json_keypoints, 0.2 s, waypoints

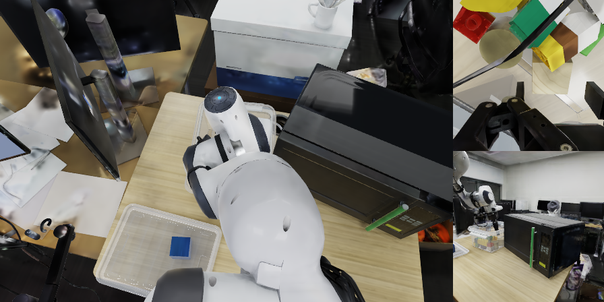R 656 64 99, 17 -19 -97, 59 81 -5, 67. Camera 244 18 889, 46 13 -88, 27 -96 0
{"arm": {"points": [635.7, 86.4, 215.0, 630.8, 28.6, 101.4, 681.9, 98.4, 96.7]}}

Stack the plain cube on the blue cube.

{"arm": {"points": [641.4, 83.0, 211.8, 636.2, 23.2, 99.0, 688.0, 93.5, 93.3]}}
